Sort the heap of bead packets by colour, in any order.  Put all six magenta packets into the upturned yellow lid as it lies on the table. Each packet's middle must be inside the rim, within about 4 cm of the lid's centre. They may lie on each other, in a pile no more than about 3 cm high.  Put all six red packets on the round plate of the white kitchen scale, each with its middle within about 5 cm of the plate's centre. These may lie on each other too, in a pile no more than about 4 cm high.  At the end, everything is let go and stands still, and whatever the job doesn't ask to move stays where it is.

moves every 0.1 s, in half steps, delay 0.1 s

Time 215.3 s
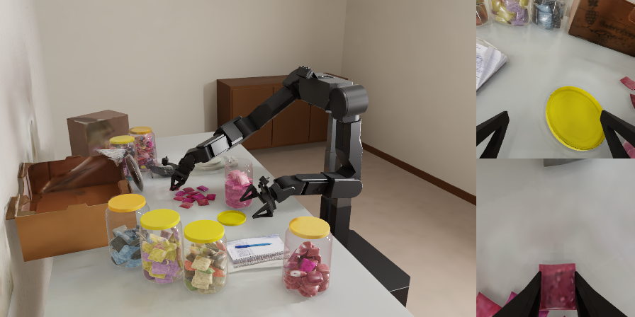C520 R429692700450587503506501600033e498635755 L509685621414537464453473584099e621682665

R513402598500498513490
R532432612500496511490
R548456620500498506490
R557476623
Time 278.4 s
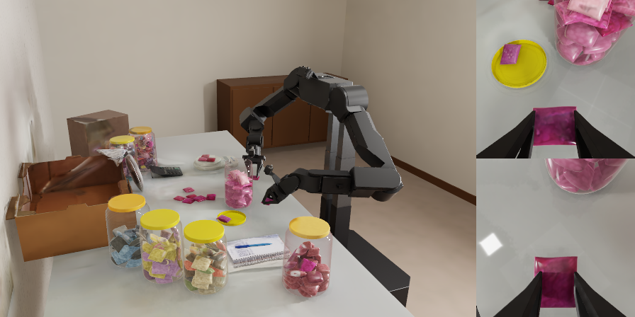C520 R527688697500587450401505509032e511643797 L517682632441572537555502584040e622648601

R526474388505486510490 L367502537497524490490
R515484401503488510490 L379504533496522492490
R494506434505496510490 L404510518496516494490
R484514450502500511490 L421520518496512494490
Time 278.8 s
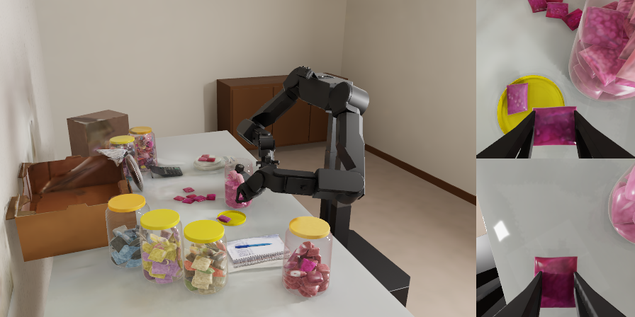C520 R536689682504589454400505500032e509650780 L498683637451576542565500576040e600650601

R472520473498502510490 L457532512497506497490
R466522483497504508490e490490492 L481540510
R462520493497504508490e490490498 L495536507
R466516494499504508490 L498532512
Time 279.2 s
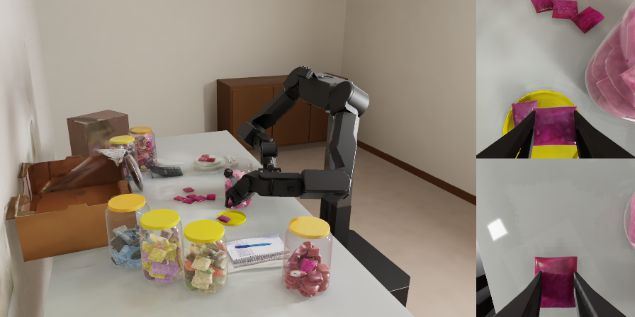C520 R537695679504589455400504499032e509651775 L493690636453578542566500575040e591650603

R462506493497506508490 L496522518
R469506493495504507490 L496516516
R470502493497504508490 L495512515
R468502495497504508490 L496512516
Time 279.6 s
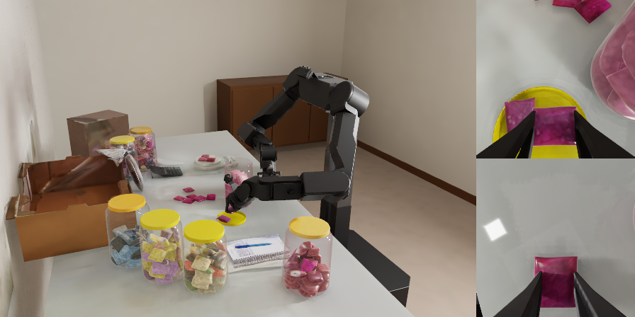C520 R536699680503590456400504500032e510652775 L493695636453578542566500575040e591651604

R467496492495504507490 L496508516
R467496492497504508490 L496506516
R468494495497504508490 L495502513
R469494493497504508490 L494498517
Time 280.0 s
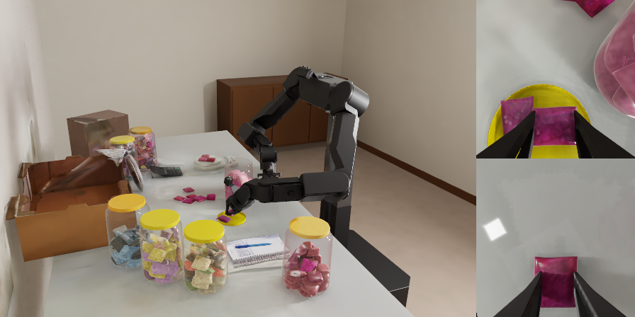C520 R536700679503589455400504500032e510652775 L493697636453578542566499575040e590651605

R468494495497504508490 L494496517
R468494495497504508490 L494494517
R468494495497504508490 L495494515
R470494495497504508490 L495494515
R474494497498504506490 L495494513
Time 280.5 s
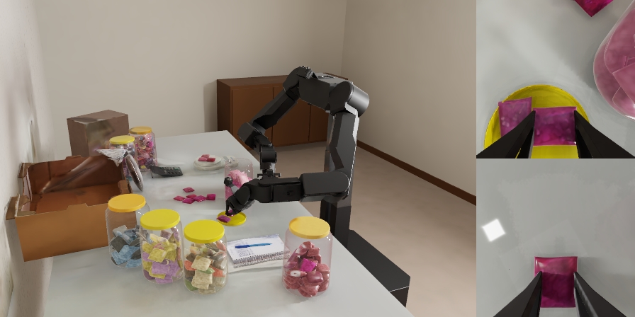C520 R535700679502589454400503500032e510652775 L493697637454578542566499575040e590651605

R475494497 L495494509
R484496498 L496492505
R485496499 L499494504
R489496500 L499496502
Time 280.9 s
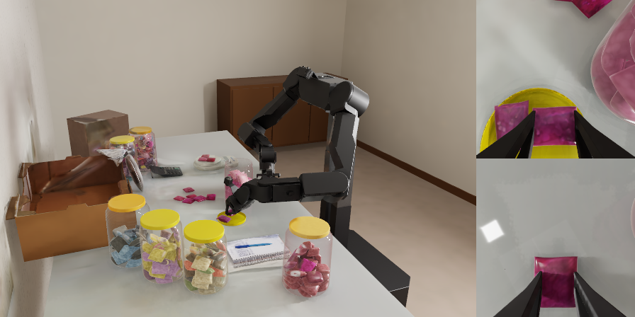C520 R534700679501589454400501500032e510652775 L493697638453578542567500574040e590652605

R494498500
R496498501
R496498501
hold
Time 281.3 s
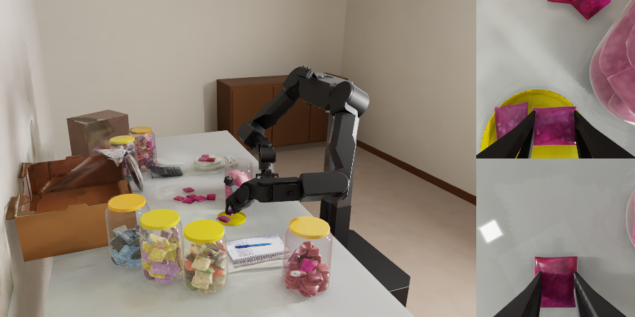C520 R533700678501589454400501501032e509651775 L493697638453578542567500574040e590652605

hold
hold
R499498502500500500522 L500500500500500500514
R500498500500500500522 L500500500500500500513
R502498501500500500516 L500500500500500500510
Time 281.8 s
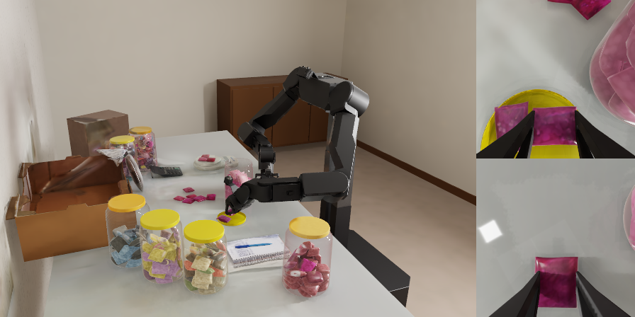C520 R533700679500589454400501501051e509651775 L493697638453578542567500574051e590652605

R503498499
R503498499
R503496497
R503498499
R503472499 L500474500
R503446499 L500448500
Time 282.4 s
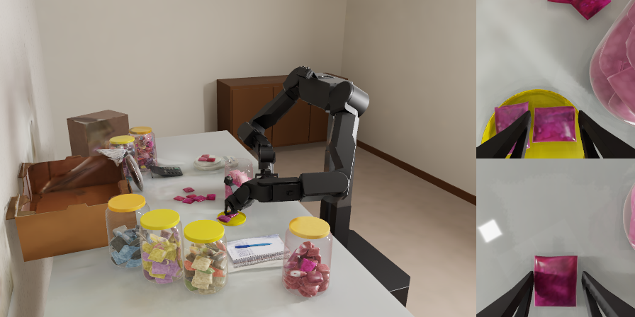C520 R533700680500590456400500502052e509650776 L494697638455579542567500574051e591651605

R482418519492506499514 L526420493504494508531
R465410545487514500514 L554408475504488512531
R437442590485526499508 L606436454506480513519
R430468604483532500500 L632472448506474513500
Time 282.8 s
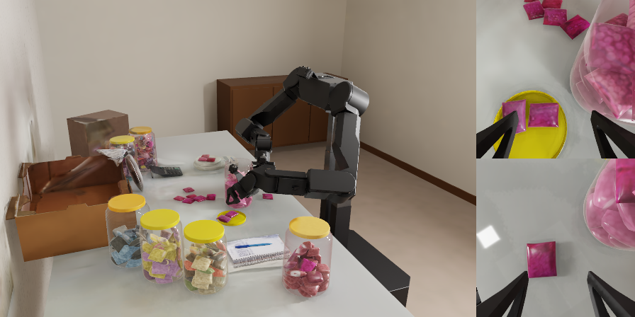C520 R524684687493586449401499512065e508645787 L502683637447574541562500578081e604650603

R421492618485538501500 L647490460508474514500
R431506613486536497500 L643488463507476515500
R413506594492538497500 L635484485502470511500
R393504576496542499500 L632488506497464508500
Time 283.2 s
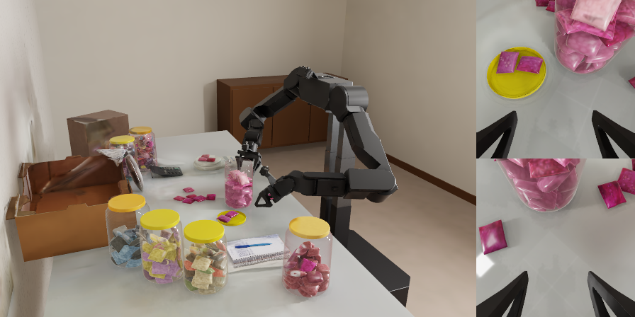C520 R502682709475579445409500541065e513638809 L533684632432567531541499591081e638650607

R377502538499544497500 L593482577501466504500
R367514520507546494500 L554484615499466496500
R364512482510542491500 L495468654506472502500
R365498444508538490500 L483478664506480496500
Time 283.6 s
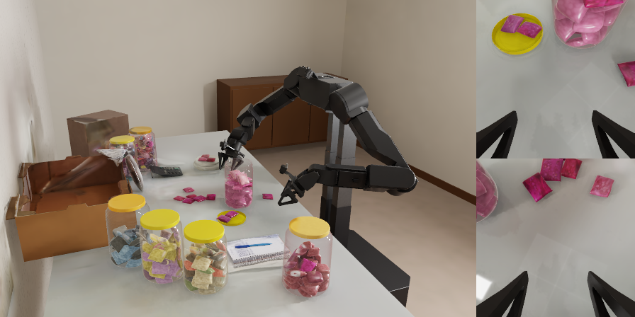C520 R480683714463583457423499564065e511635808 L543684647431571510518504598081e650657623

R372498432507536488500 L473488654507482492500
R376508438510534484500 L464486645507482492500
R393518450509528486500 L468498618507484492500
R411522457506524489500 L470510600508490495500
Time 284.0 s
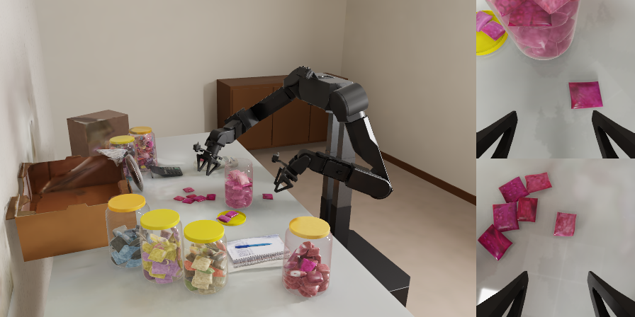C520 R455682702461587471439499579065e502636790 L538682674435576502504501600081e641675649

R451538476503514491500 L477532545502494494500
R477544481500506494500 L480544518502500494500
R498532489 L490534498
R509520488 L495520496
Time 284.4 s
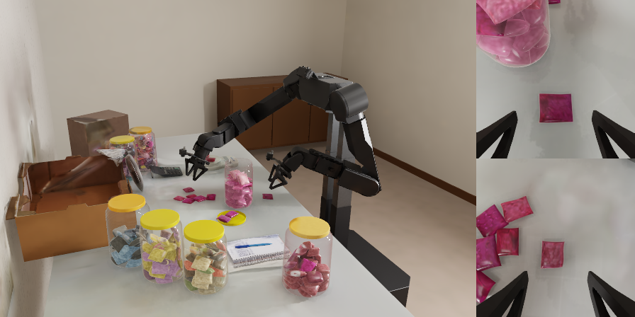C520 R446687701460588476445498584065e499635781 L535687680436577500502501600081e637678661

R514510486 L499510496
R514510484 L499510496
R514508484 L499510496
R510508489 L499510496
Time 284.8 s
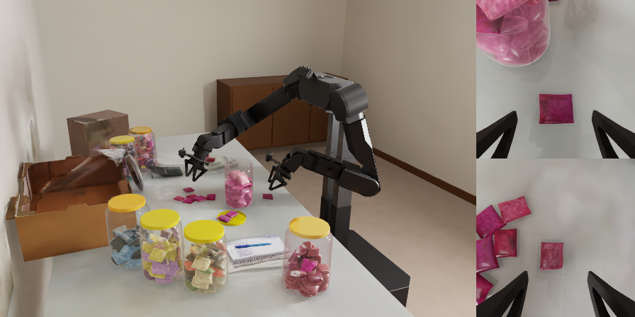C520 R447687699461589474445500583065e499635780 L535687680436577500502501600081e637678660

R508508496 L499508497
R504508499 L499504497
R504506499
R503504499
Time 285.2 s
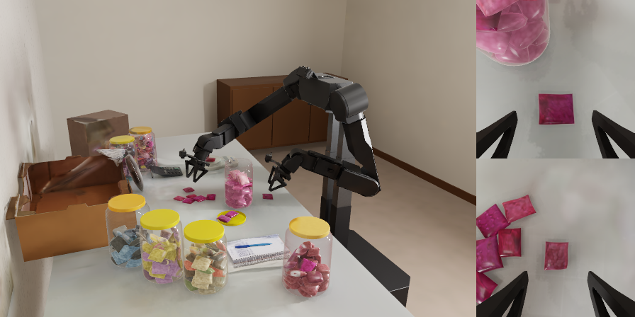C520 R448688699462589475445500583065e499636779 L535688680437577501502501600081e636678660

hold
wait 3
R493516495 L498516499500498500500
R489532490 L496532499
R488540491 L502544501501496496500
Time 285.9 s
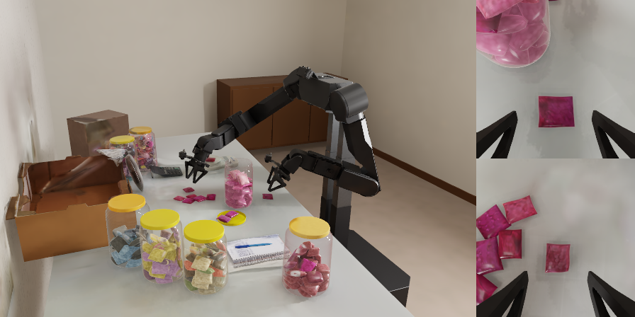C520 R447691697462589473444501583065e499637777 L533691680435576500501500600081e636678660

R491540497 L504542501
R489532500 L504536501
R491528501 L503534499
R494522500 L503528499
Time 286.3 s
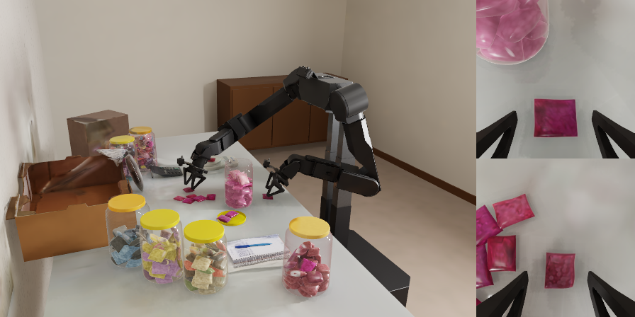C520 R445697696462589474444501583065e500638774 L532696681436577500501500600081e637678660

R497520501 L503524497
R499516502 L501518496
R499514502 L504516495
R499510502 L502512494
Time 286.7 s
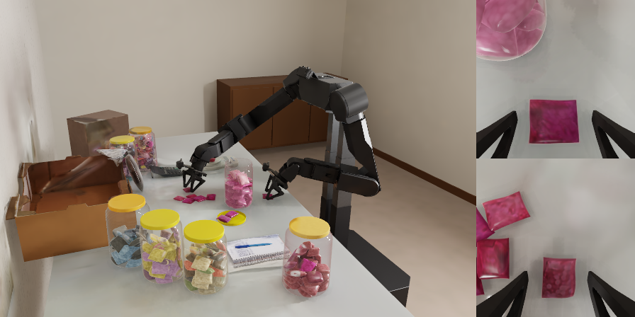C520 R444699696462589474445501583065e500639773 L532699681436577500501500600081e637678660

R500508500 L504508495
R502506501 L504506495
R503504499 L504504495
R502504501 L504508495
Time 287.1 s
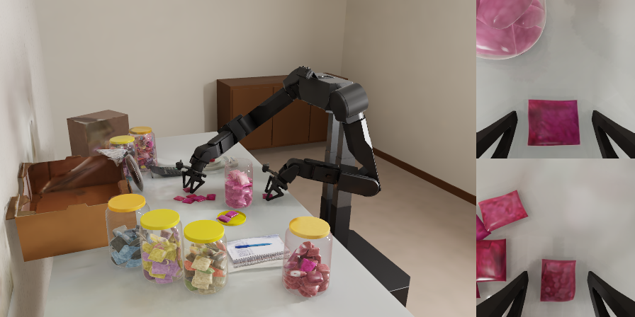C520 R444700696462589474445501583065e500639773 L532700681436577500501500600081e637678660

R502506501 L504508495
R502508501 L504510495
R502508501 L505512493
R504508501503502499492 L507512494499498497492
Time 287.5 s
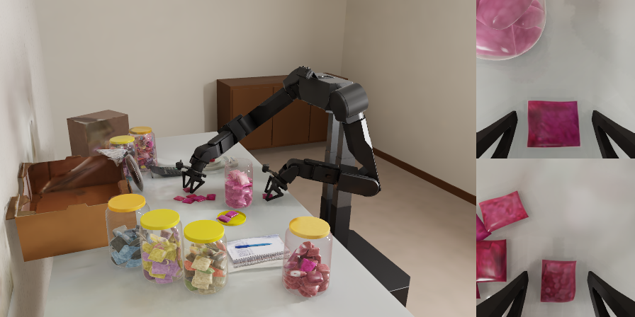C520 R444700696462589474445501583064e500639773 L532700681435576500501500600080e637678660

R504508501503502499492 L507512494499496497492
R503506497500500500485 L508512496499498497485
R506506496500498500485 L509512499499500496485
R508506496501498498485 L509512499499500496485
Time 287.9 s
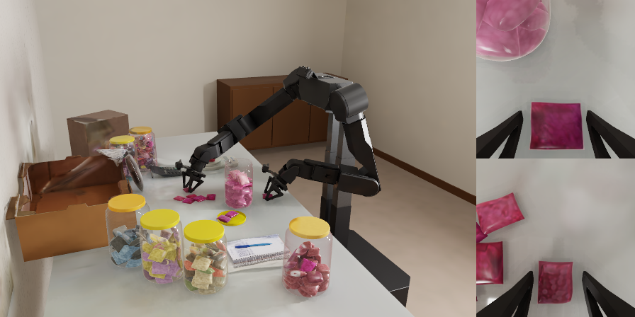C520 R443700696461588474446501584043e500639773 L531700680435576500500500600058e637678660

R507506498503498499485 L508510501499498496485
R508506496503498499485 L510510497499498496485
R508506496500498500485 L509510499499498496485
R508506495500498500485 L508510503499500496485
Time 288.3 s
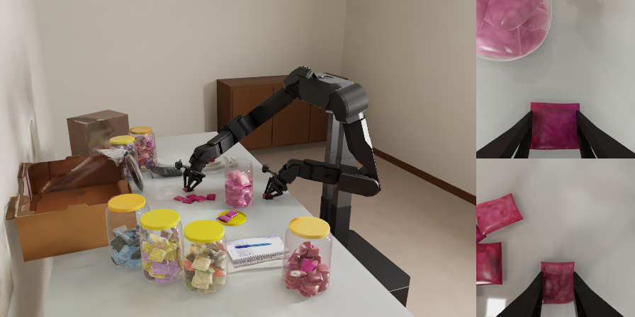C520 R443700696461589475446501584029e500639773 L531700680435576499499500600043e637678661

R508506496501498498485 L509512505501502496485
R508506496501498498492 L509510505501500496492
R508506496500498500492 L508510503499500496492
R508506496500498500492 L509510503499500496492
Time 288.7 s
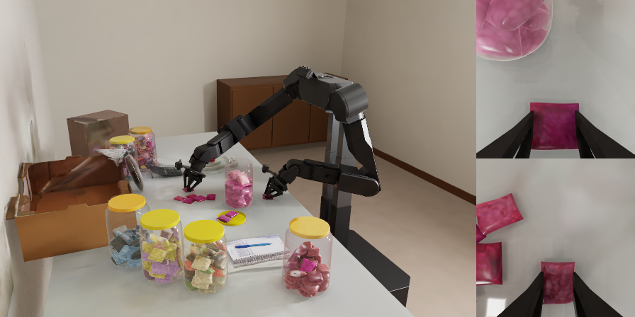C520 R443700696461589475446501584029e500639773 L531700680435576499499500600042e637678661

R508506496 L507510505
R508506496 L507510505
R508506496 L507510505
R508506496 L507510505
R508506496 L507510505
R508506496 L509510505
R508506496 L508510503
R507506498 L507510505
R507506498 L508510503
R507506498 L508510503
R507506498 L508510503
R507506498 L508510503
R507472498 L507478505
R507436498 L508446503
R505402534499506504490 L494410475501506509490
R493380578497518508490 L478378445502512524490
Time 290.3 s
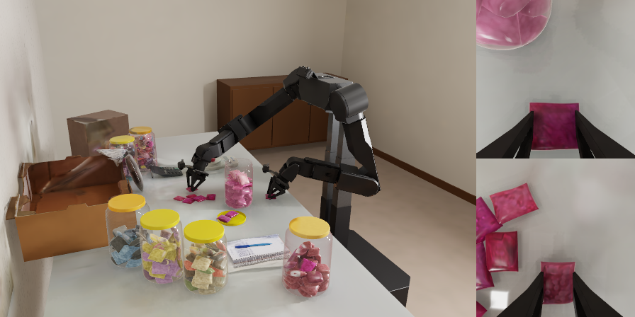C520 R450695695467591476446503584029e500638777 L535697681441581502501499600042e637677656

R490396633498528510490 L466398388498518533490
R496418645498530512490 L462428348494520538490
R516444649498530510490 L465462334490520526490
R527464653500530506490 L457478344493522519490
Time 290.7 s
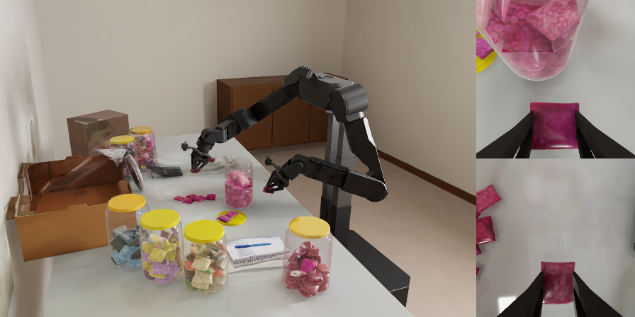C520 R453683724460591485467501594029e505634798 L529685658429568519521496598042e635669631

R523460653500532506490 L425480356491524512490
R516450655499534508490 L410484363490522503490
R518450654499532508490 L387478384491522497490
R523454653500532506490 L381482401490522488490
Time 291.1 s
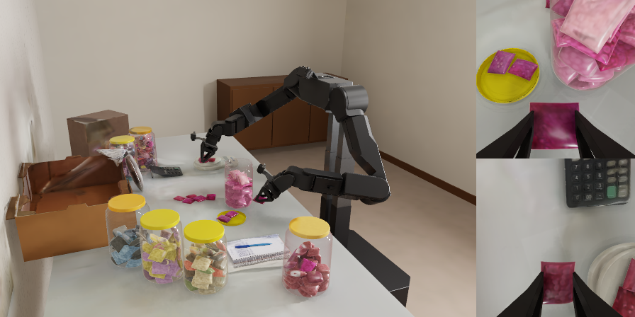C520 R459680749458590493486501599029e514632815 L516684637432568528537498593042e624659612

R521460646502530507490 L388492427488520485490
R516462636501528509490 L402500441490518488490
R512474613502524507490 L431518462495514490490
R507484596502522507490 L448530474496508492490
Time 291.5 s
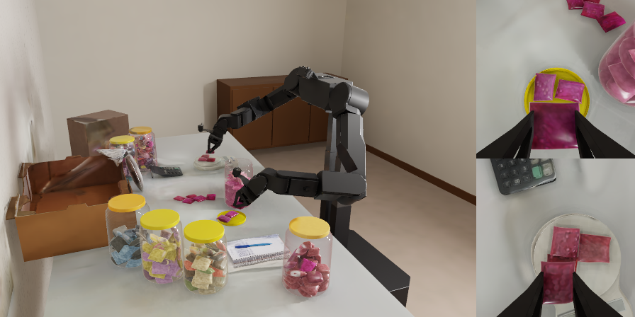C520 R465679775457590502506500600029e526627830 L497685622444577530548501588042e602652603

R498502559500514506490 L467534497499506497490
R493516536502506505490 L481534510
R488516521502504505490 L489524513
R486516516501506504490 L491516514
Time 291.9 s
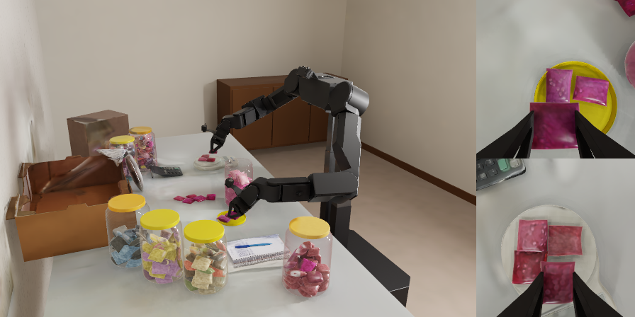C520 R467684780456590504509500600029e531628834 L495693621446578530549500587042e597651603

R486512508 L489510517
R486508510 L489510517
R485502512 L491506518
R485498512 L492504516
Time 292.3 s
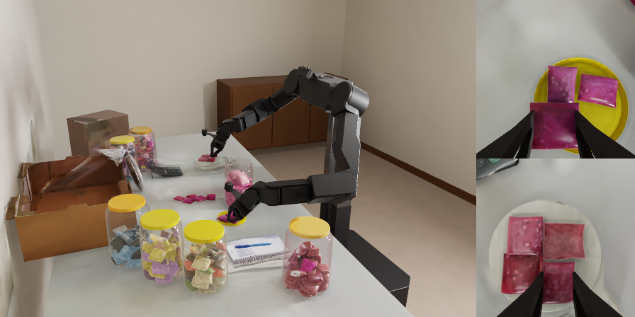C520 R467688780456590504509500600029e532630833 L494696621446578530549500587042e597652604

R486496508 L492502516
R486494510 L492502516
R486490510 L493498519
R486486510 L493498519
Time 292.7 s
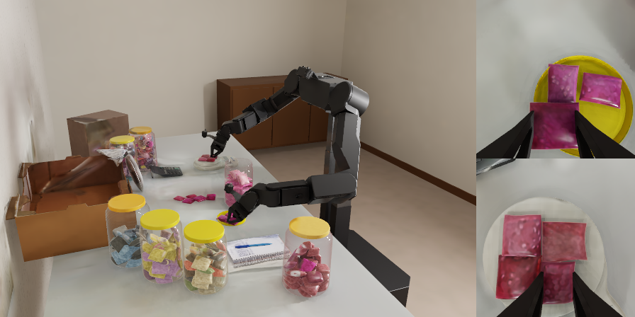C520 R467690780456590504509500600029e532631833 L494697620445578530549500587042e597652604

R486486510 L493498519
R486486510 L493498519
R488486509 L493496519
R490488505 L494496517
R492490504 L494496517
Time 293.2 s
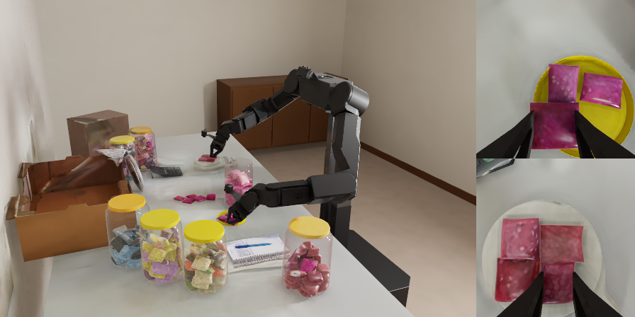C520 R466690780456590504510501599029e532631833 L494697621445578531549500587042e596652604

R495494502 L497498514
R495494502 L499498508
R495494502 L500498506
R495494502 L501498504
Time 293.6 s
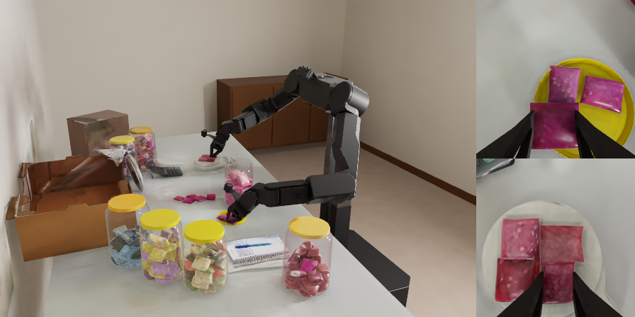C520 R466689780456590504510501599029e532631833 L493697622445577531550501587042e596652604

R497494503
R497496503
R499498504
hold
hold
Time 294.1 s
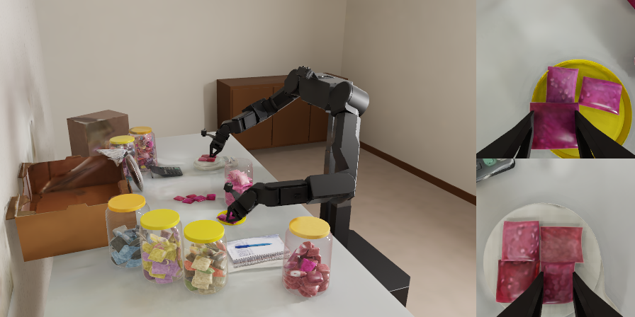C520 R465689781455589504511501599029e532631833 L493697623445577532550501586042e596652604

hold
hold
hold
R500500500500500500514 L501498498500500500522
R500500500500500500513 L501500498500500500522
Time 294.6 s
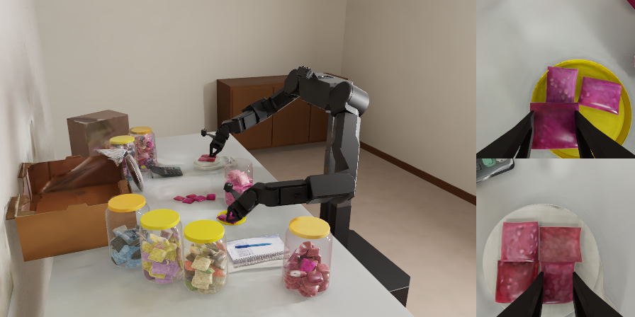C520 R465689781455589504511501599031e532631833 L494697623445578532551501586046e596652604

R500500500500500500510 L499500496500498500517
L499498496
L497496497
L497496497
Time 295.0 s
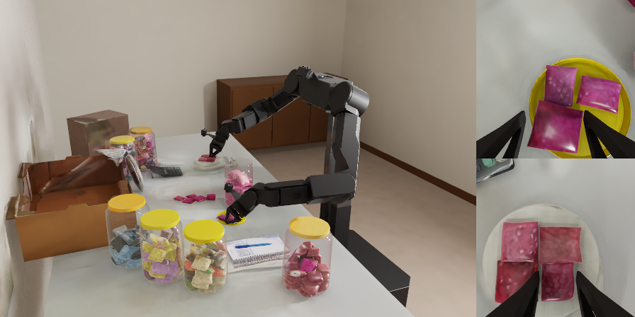C520 R466689781456590505511500599040e531629833 L494698623446578531551500586063e596652604

L497496497
R500476500 L497476497
R500450500 L497456497
R498424465501484504510 L505424493
R501416426500466506510 L512406483
R509452382498448506506 L530416458497498508500
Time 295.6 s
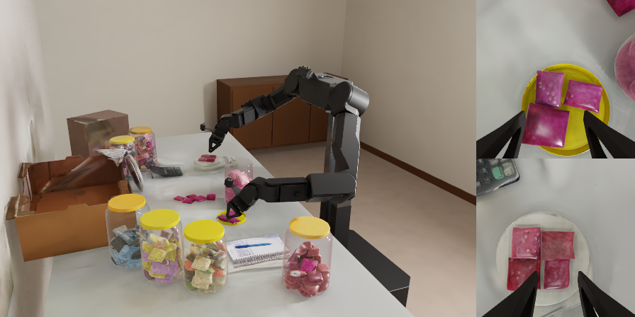C520 R465677777455589501503500600048e529626833 L496689626449579534552498585063e598651603

R513486364498438506500 L543442447495498507500
R519514354499436504500 L544470456
R522520342495436502500 L535484468
R516518344496438501500 L515484482
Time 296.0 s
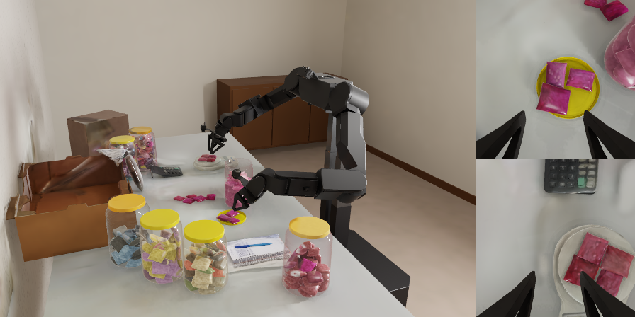C520 R468676747457587477454501589048e520627825 L503682620447578532552500586063e604648599

R509516354497440503500 L507486481
R508518356497440503500 L504488484
R510520357497440503500 L504490484
R508520356497440503500 L504490484
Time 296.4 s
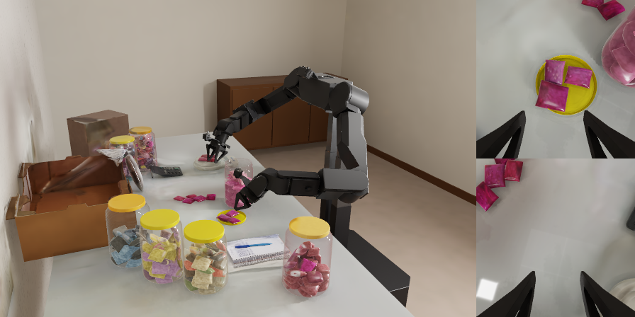C520 R471678719470585458420501559048e511631812 L503681620446578532552500586063e605647598

R505520357497442503500 L502490484
R503522363497444501500 L503492486
R504524365499446502500 L500496494
R500528389499460502500 L499498496
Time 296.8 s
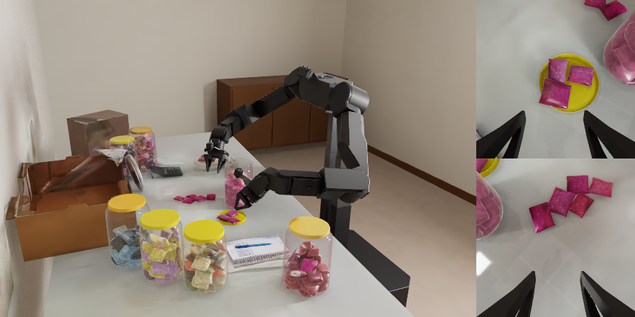C520 R473681693488583446403501523048e502632795 L503680618446578531551501586063e606647598

R501532409500470500500
R500540447503484499500
R495540466
R500526483
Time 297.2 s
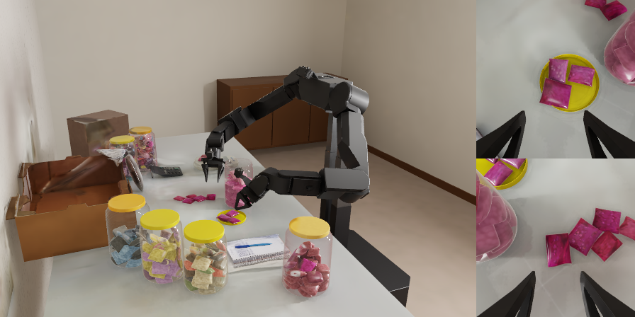C520 R472686684493583445401501514048e498632785 L503680618446578531551501586063e606647598

R507514486
R512506485
R512506485
R512506485
R512506485
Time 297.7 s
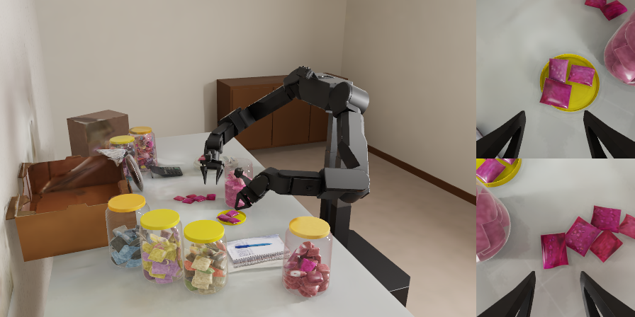C520 R471687684493584445401501514048e498633783 L503680618446578531551501586063e606647598

R511504487
R506502496
hold
hold
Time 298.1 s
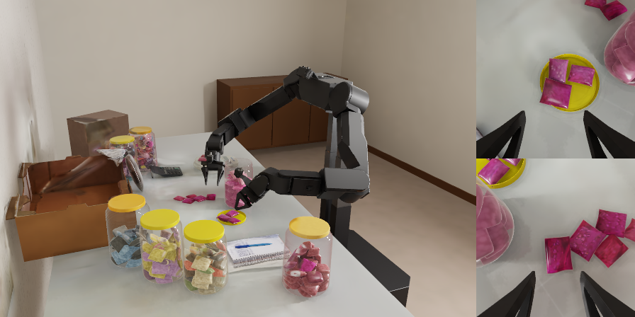C520 R473688683494584446401501512048e498633780 L503680618446578531551501586063e606647598

hold
R499514491506494500500
R497526484511488500500
R493530478513488500500
R483522481513488500500
R483520489511492500500
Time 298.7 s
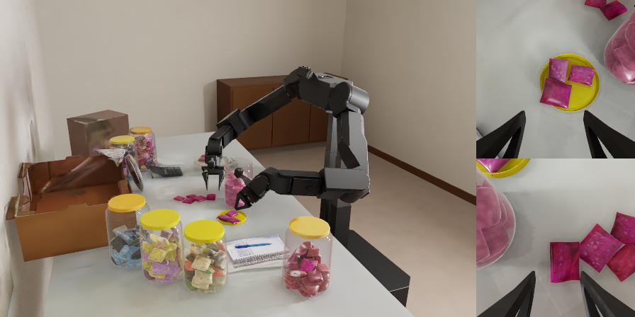C520 R474694679500587451400501502048e497633775 L503680618446578531551501586063e606647598

R483518494506498500500
R489516496
R492516497
R496512494
